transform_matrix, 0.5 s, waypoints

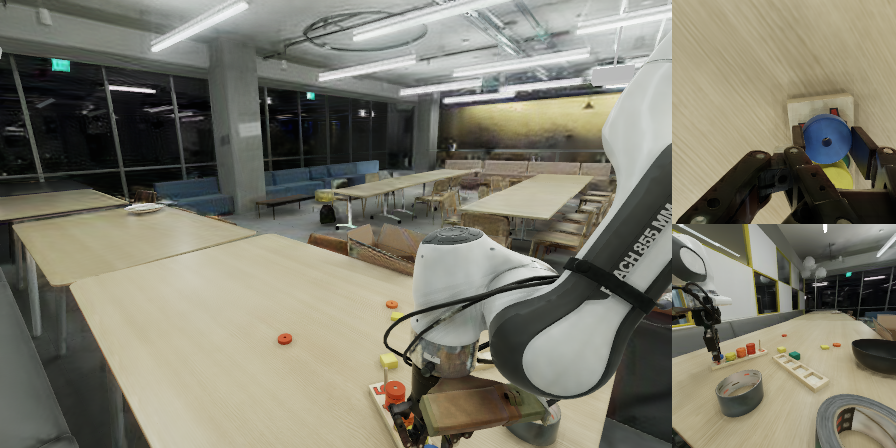R 371 186 42, 0 0 -100, 59 81 0, 36. Camera 195 557 500, 69 -68 -25, -71 -71 -2
matrix: -0.807 0.590 0.004 0.371 0.590 0.807 -0.004 0.186 -0.005 -0.001 -1.000 0.042; gripper: 0.036

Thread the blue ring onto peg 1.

matrix: -0.807 0.591 0.003 0.372 0.591 0.807 -0.001 0.187 -0.003 0.001 -1.000 0.030; gripper: 0.000
